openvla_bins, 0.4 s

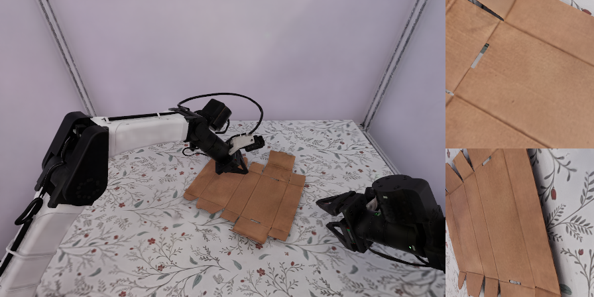R 241 152 544, -42 5 91, 44 88 15, 61. L 63 66 689, 69 56 46, 3 62 -79, 0. Camera 578, -2 -77 -64

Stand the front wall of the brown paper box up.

130 136 132 122 128 134 163 128 128 128 129 128 128 0
